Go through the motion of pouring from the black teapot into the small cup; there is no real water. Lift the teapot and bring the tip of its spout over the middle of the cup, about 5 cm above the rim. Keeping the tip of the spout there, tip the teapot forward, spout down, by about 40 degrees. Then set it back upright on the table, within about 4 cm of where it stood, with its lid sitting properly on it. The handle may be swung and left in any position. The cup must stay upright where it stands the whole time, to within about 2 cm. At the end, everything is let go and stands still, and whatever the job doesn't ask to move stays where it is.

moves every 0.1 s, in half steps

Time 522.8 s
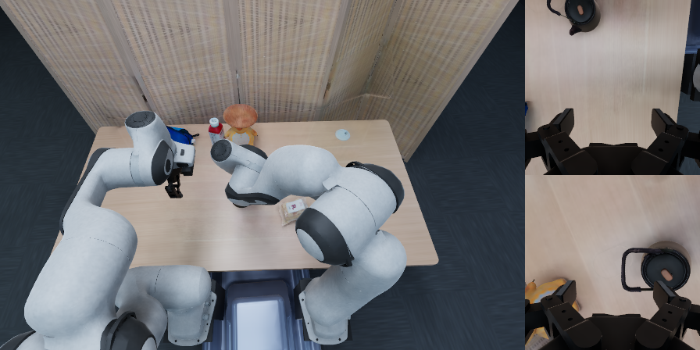C560 R481730390514593534463537415085e540610297 L428697356502600500502500400085e432613237

hold
hold
hold
hold
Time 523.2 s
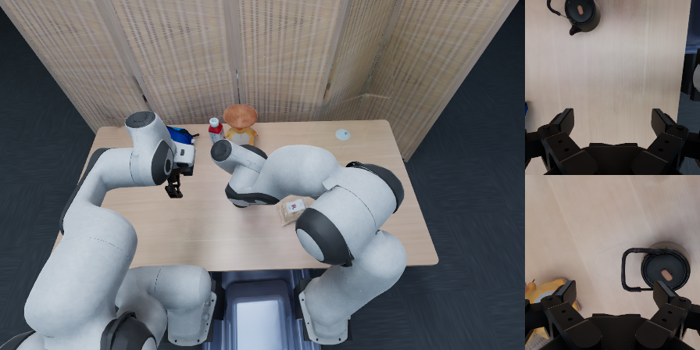C560 R481730390514593534463537415085e540610297 L428697356502600500502500400085e432613237

hold
hold
hold
hold
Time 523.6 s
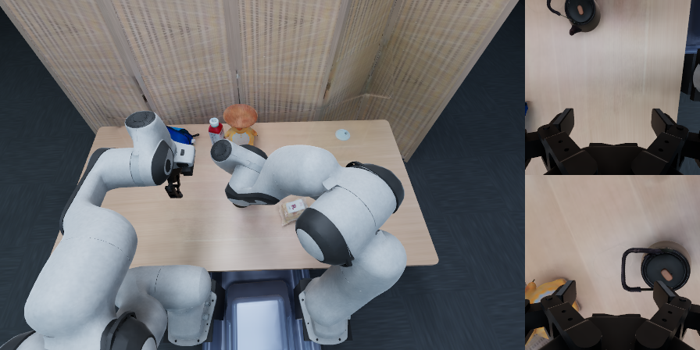C560 R481730390514593534463537415085e540610297 L428697356502600500502500400085e432613237

done
